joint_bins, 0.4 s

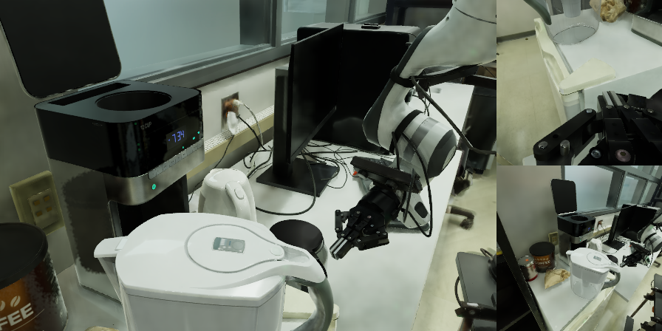R joints -29 30 -10 -134 77 104 21, 448 -92 186, 47 80 -38, 85 -53 -6, 3. Camera 407 512 654, 31 -84 -44, -94 -35 0

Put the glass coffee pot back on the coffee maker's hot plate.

124 135 126 109 169 133 100 99
